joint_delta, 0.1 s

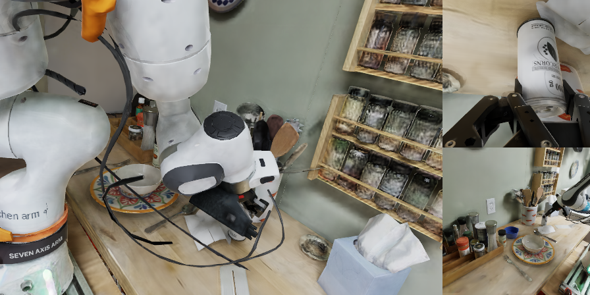R joints 59 -30 -97 -164 -16 190 -40, 441 -152 94, 58 15 -80, -20 98 4, 44. Camera -86 -514 513, 68 63 -38, 72 -67 18

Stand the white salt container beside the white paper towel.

R567494432535501517471460
